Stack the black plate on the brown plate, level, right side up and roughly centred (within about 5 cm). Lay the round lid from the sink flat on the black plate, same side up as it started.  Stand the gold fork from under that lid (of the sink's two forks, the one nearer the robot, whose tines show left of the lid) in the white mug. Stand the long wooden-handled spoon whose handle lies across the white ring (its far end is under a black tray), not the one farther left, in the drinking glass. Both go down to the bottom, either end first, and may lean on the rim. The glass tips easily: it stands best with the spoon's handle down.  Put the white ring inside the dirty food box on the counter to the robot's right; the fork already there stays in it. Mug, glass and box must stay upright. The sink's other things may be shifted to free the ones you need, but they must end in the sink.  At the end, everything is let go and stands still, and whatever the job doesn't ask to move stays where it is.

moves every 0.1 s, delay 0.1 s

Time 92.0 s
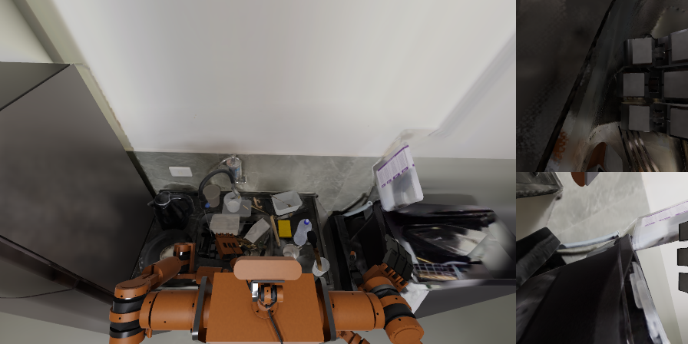C547 R628735342501561579400502499114e637747230 L460809361479583449407499536031e416752328

hold
hold
hold
hold
L499497500
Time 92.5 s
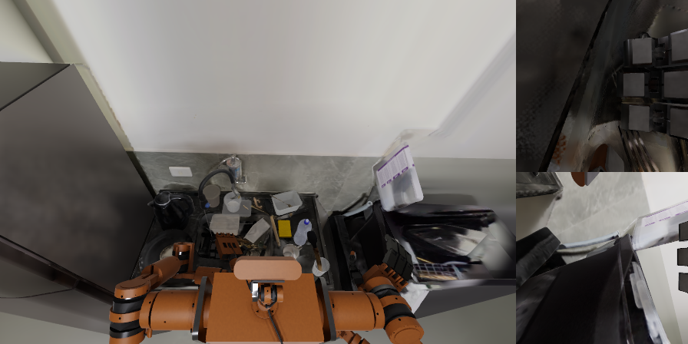C547 R628735342501561579400502499114e637747230 L460808362479584449407499537031e415752329

L499494501
L503493504500499500500
L507492505501498499500
L516493506502497498506
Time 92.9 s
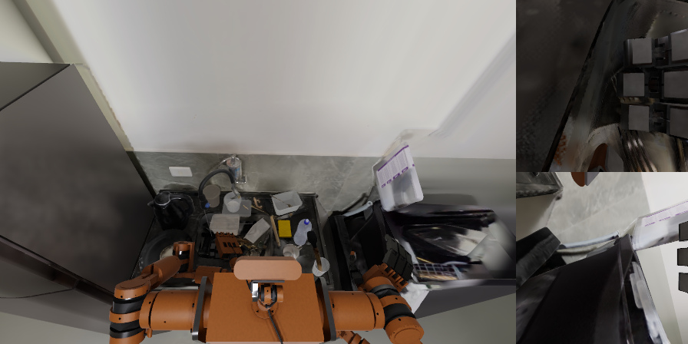C547 R628735342501561579400502499114e637747230 L460807362478583448407498536031e416751329

L522494507503496498506
L525495507504495498505
L525495506504495497507
L525495506504495497500
